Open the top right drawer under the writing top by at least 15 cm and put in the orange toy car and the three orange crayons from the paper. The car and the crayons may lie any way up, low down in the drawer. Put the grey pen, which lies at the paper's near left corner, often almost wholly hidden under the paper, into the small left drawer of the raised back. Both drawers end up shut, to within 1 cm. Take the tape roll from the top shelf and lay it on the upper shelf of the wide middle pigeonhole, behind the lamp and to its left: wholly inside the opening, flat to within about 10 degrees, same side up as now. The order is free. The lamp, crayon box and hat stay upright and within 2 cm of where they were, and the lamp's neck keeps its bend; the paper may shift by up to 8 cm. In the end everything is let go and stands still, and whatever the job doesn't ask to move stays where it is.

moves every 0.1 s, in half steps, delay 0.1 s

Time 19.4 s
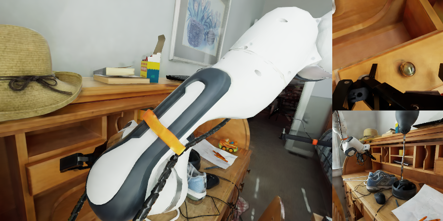C515 R444575346423557530444462426089e571480317

R491498502
R496500501
hold
hold
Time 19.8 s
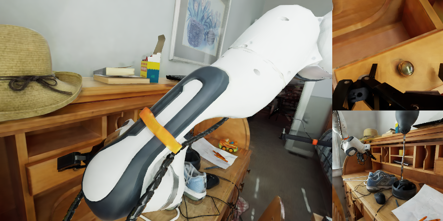C515 R443574346423557529444463426089e571480316

hold
hold
R502500499500500500460
R502498499500500500460
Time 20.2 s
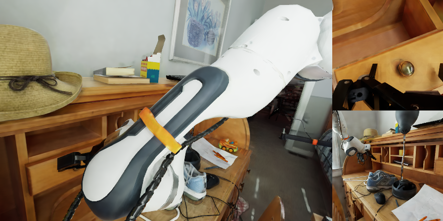C515 R443575346423557529444463426087e571480316

R502500499500500500460
R502500499500500500460
R502500499500500500460
R502498499500500500460
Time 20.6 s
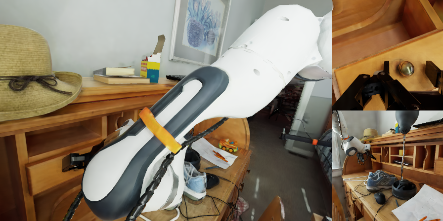C515 R443575346423557529444463426053e571480316

R502500499500500500460
R502500499500500500461
R522500485500500500470
R541498465500500500477
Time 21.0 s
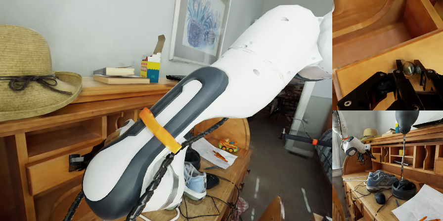C515 R443575347424557529444463426024e571480316

R564498447500500500477
R584496434498500500477
R594496424
R599496421
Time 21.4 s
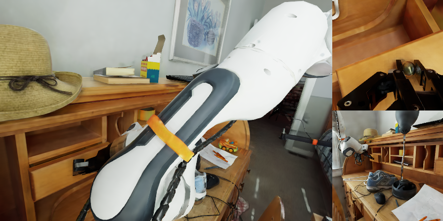C515 R449575342424557531443464426024e573478315

R591496427
R582496433
R559496452
R538496468
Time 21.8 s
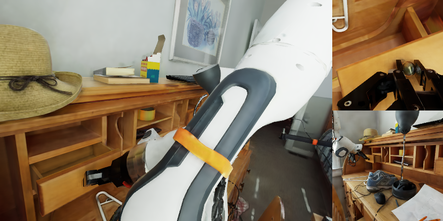C515 R460575334424557531442464427024e576473314

R524496479
R514496485
R511496488
R509496490
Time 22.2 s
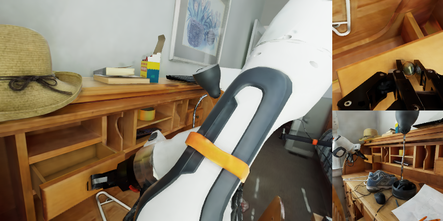C515 R463575332424558531443464427024e577471314

R506496493
R501496496
R499496498
R496496499
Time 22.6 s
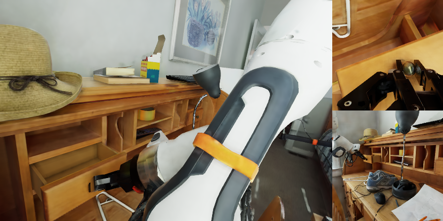C515 R464575331424558529443463426024e578470314

R496496501
R496496501
R496496501
R496496501
R496496501
R496496501
R496496501
R496496501501500502537
R496496501501500502537
R518480492501500502536
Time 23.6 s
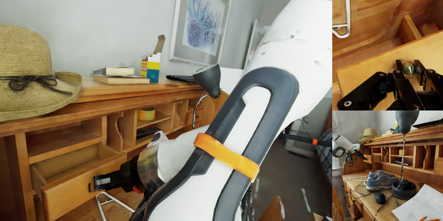C515 R464574330424558529444462427028e578470314

R546470488502500499527
R595468506503498488519
R641470529501494480510
R685482562504496468500
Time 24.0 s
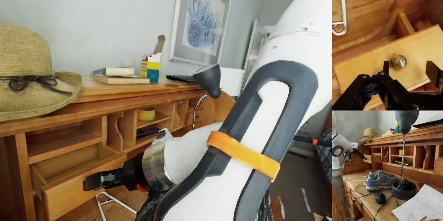C515 R467570328422556529444461426060e582466313

R712496583503496460500
R733504590505500454500
R741506586505502452500
R742506580504504450500
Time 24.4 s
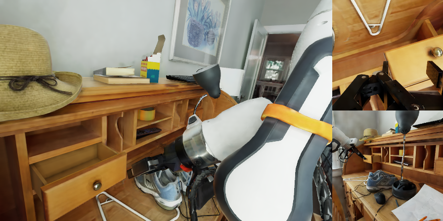C515 R492568340432567530439471426060e599453312

R738504579504502450500
R730504588504500450500
R722502594502496449500
R708508601499492451500
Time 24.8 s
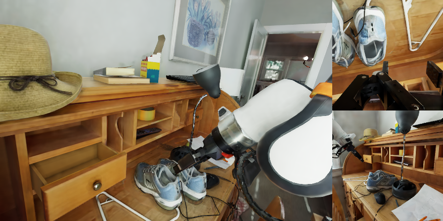C515 R523570353450580532432486428060e618444301

R695514606497488452500
R679526612494484457500
R666538616491482461500
R653550617487480466500
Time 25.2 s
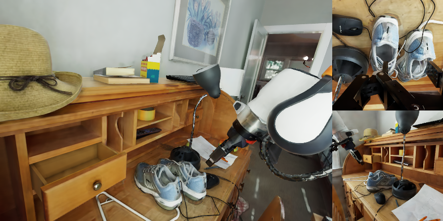C515 R551572369467590530433501426060e630441294

R643560618485478470500
R631570622485478478500
R624580626484480482500
R626592627482484488500
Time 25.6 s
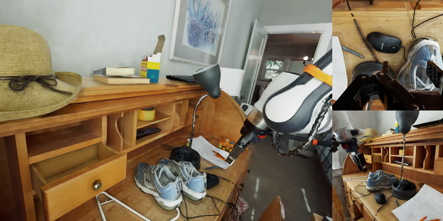C515 R573578385478594524439506421060e631441300

R626600627483488494500
R631604624484492500500
R634604620487494503500
R639602617488496505500
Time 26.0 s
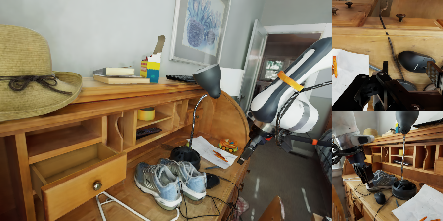C515 R594589401480596518441503419060e628444316

R643600616490498508500
R641600614491500510500
R641604616493502511500
R617622612494500507500
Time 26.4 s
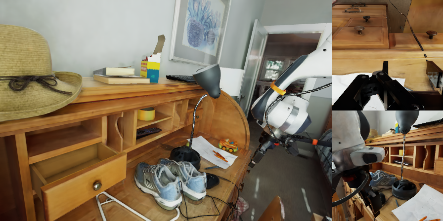C515 R616600416479597514440498420060e628451334

R595640609495500505500
R553664597495498503500e526634652
R519682585495496503500e521650645
R492684570497496503500
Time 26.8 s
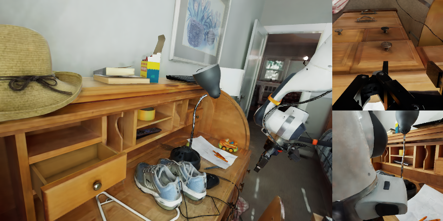C515 R631616428478597512438495422060e632464351

R481680561
R480658551
R483636545506496501500
R489608538506496501500
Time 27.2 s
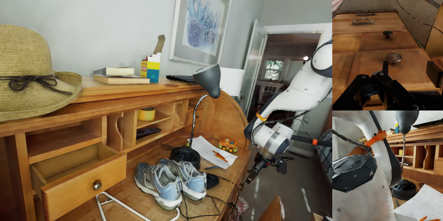C515 R628638434477597509438493422060e633481366

R492588535506498501500
R499560529506498501500
R503538523506498501500
R504524517506498501500
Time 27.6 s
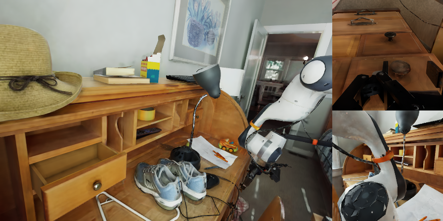C515 R626649436478597509439493421060e633491371

R505516514506498501500
R505514512
R506516508
R507516506
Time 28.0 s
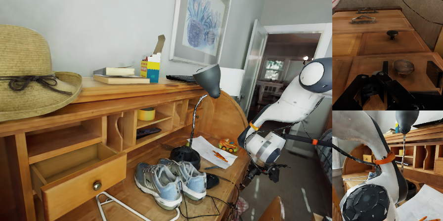C515 R626650438477597511438494422060e633493371

R505514503
R501508502
hold
hold
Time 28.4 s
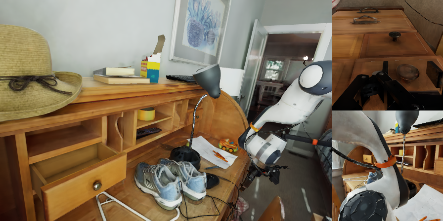C515 R627652438477597511439495421060e634494372

R498496501
R500496500
R500496498
R501496496
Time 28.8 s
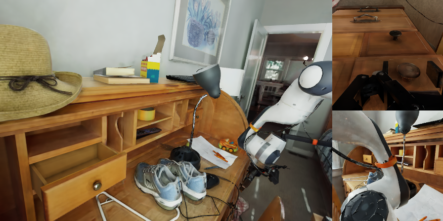C515 R627652439477597512439495421060e634495372

R501498496
R501498496
R501498496
R501498496
R501496496498500500460
R501496496498500500460
R501496496498500500460
R501498496498500500460
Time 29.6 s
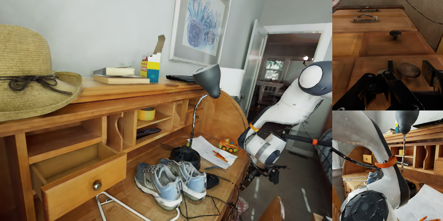C515 R627652439477597512439495421043e634495372

R501496496498500500462
R500496498498500500466
R521496482498500500466
R541496467498500501466
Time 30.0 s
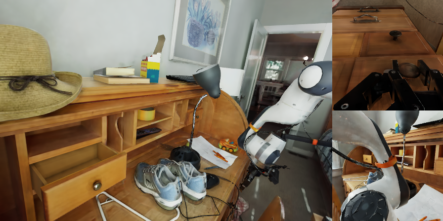C515 R627652439477597512439495421034e634494372

R574496441
R604496418
R626496401
R637496393
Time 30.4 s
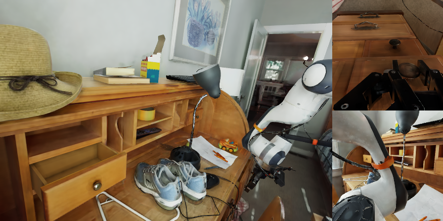C515 R634652433477597511439495421034e638493372

R638496393
R634496394
R624496404
R612496411e606482461
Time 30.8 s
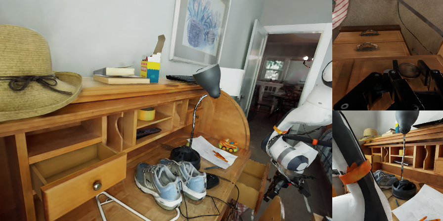C515 R652652419476597510440493421034e653489368

R588496431e588486466
R569496444
R543496465
R521496480
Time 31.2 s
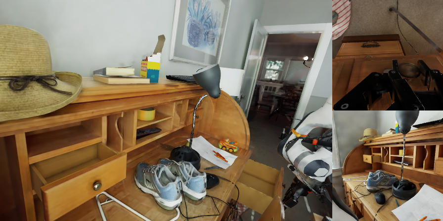C515 R665652409475596510439493421034e663487365

R508496492
R503496497
R503496497
R503496497
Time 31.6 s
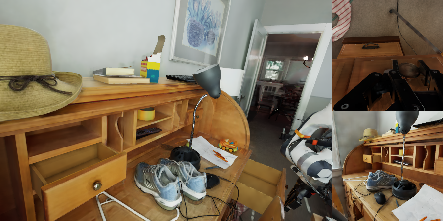C515 R667652408475596510439493421034e665487364

R503496497
R501496496
R501496496
R501496496
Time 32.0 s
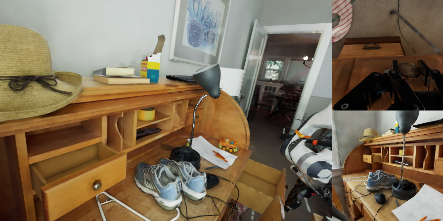C515 R667652408476597511439494421034e666487363

R500496498
R498496500
R498496500
R498496500
R498496500500500500526
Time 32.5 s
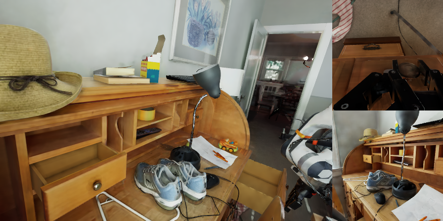C515 R668652407476597511439494421034e667487363

R498496500500500500526
R499468498500500500526
R501444502502500500518
R505406503502500500509
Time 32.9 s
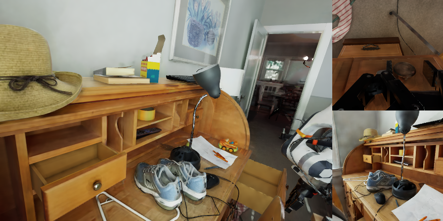C515 R668650406477597511440494421055e666484362

R508374502
R503352505
R496340507498502500500
R455358533499508498500
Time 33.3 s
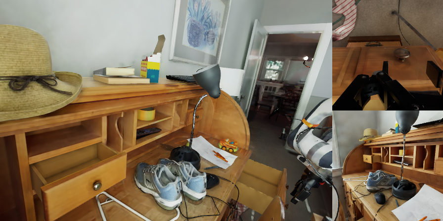C515 R670634406478597512439496421060e661471355

R417382556499516498500
R378420582499520498500
R361450599499522498500
R358470606498524500500
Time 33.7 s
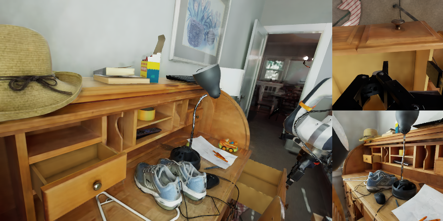C515 R659615413481597513434497425060e648459346

R366478614498524500500
R372478624500526500500
R375476629501526502500
R371476630503528503500
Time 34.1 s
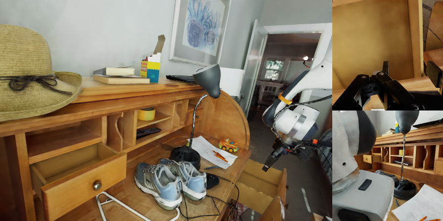C515 R637608426483597515425497434060e636458345

R367478629501530502500
R364490630500528502500
R360502631500526500500
R366520631499520498500
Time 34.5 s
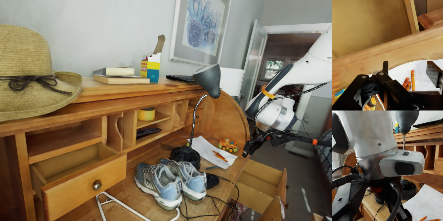C515 R617601440484597520416497445060e626459346

R375536627499516496500
R402544610499512494500
R425546597499508494500
R456542574497504493500
